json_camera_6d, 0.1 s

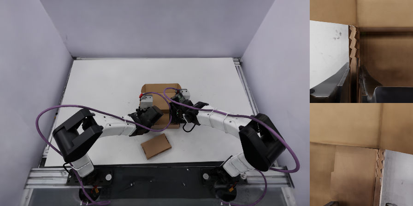R 114 83 889, -13 1 99, 99 -1 13, 46. L -49 78 915, -1 -31 95, 100 -1 1, 6. Camera 862, 0 -51 -86
{"right": {"position": [0.114, 0.083, 0.889], "rotation": [-0.008, -1.000, 0.013, 0.991, -0.006, 0.132], "gripper": 0.046}, "left": {"position": [-0.049, 0.078, 0.915], "rotation": [-0.003, -0.951, -0.310, 1.000, -0.008, 0.013], "gripper": 0.006}}

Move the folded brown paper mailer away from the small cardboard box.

{"right": {"position": [0.124, 0.074, 0.898], "rotation": [-0.003, -0.998, -0.055, 1.000, -0.004, 0.023], "gripper": 0.038}, "left": {"position": [-0.049, 0.078, 0.915], "rotation": [-0.004, -0.951, -0.310, 1.000, -0.008, 0.012], "gripper": 0.000}}
